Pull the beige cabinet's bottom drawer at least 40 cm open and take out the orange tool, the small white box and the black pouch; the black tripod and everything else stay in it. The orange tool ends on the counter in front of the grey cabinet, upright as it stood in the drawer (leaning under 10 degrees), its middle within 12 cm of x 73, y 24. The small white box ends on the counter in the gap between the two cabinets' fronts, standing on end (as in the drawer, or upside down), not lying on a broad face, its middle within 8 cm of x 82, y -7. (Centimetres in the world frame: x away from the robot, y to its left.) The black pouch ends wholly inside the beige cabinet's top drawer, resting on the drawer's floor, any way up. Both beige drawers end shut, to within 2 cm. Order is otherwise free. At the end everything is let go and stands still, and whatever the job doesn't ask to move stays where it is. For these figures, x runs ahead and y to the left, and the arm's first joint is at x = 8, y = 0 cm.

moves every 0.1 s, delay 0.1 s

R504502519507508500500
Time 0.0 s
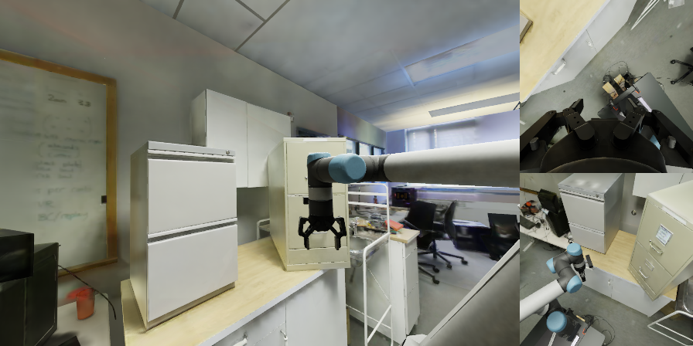C498 R552559400500600500600500490085

R508505538514515500500
R514508562524527499500
R519512581532536499500
R521513591538543499500
R523514595541546499500
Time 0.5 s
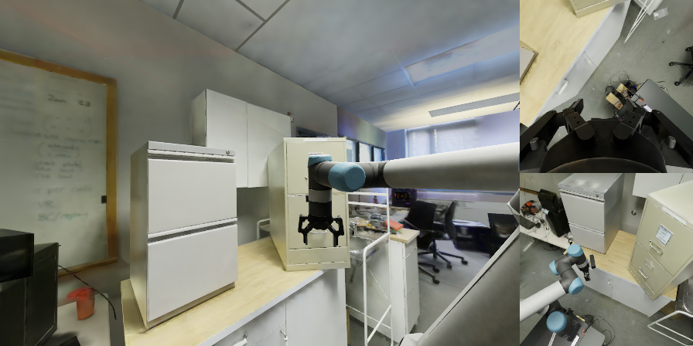C498 R554560413503598517596502472085

R523514594543548499500
R523513592544549499500
R523513589544549499500
R522513587545549499500
R522513586545549499500
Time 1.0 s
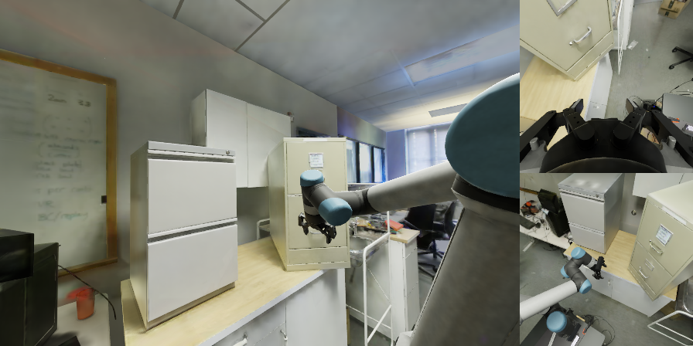C498 R561563443523582553572522434085

R522513585545549499500
R522513586545549499500
R522513588545549499500
R523514591545549499500
R523515594545549499500
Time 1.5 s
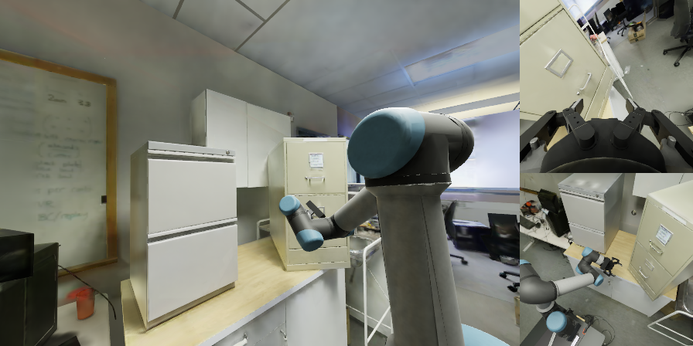C498 R568566470556553564534556424085

R521514586540543499500
R518513577534537498500
R513510555524525498500
R509508535515516499500
R505506519508508499500
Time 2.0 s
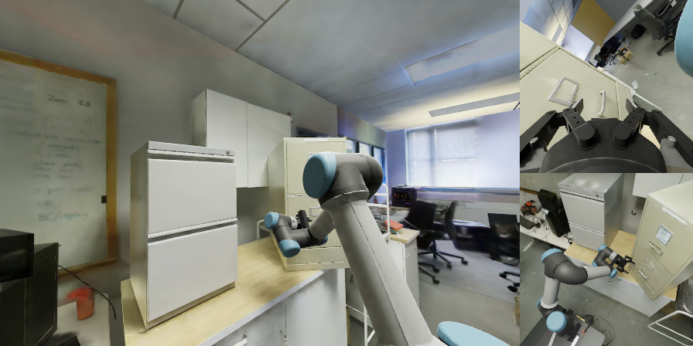C498 R574569493580530552507581442085

R503504509504504499500
R502503504
R502503502
R501502501
hold
